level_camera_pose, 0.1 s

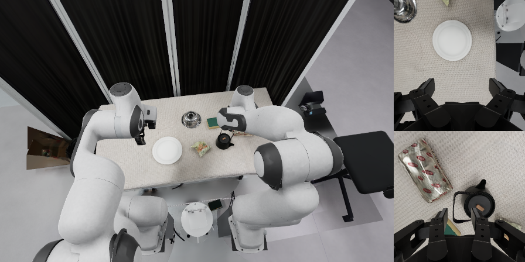R 221 1008 587, 1 100 4, -43 4 -90, 38. L -225 842 442, 2 100 3, 4 3 -100, 85. Camera 1157, 2 88 48, 100 -2 0
R555752397501600504457504410038 L444710360502600503504503400085

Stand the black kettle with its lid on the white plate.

R555757399502600503454504411038
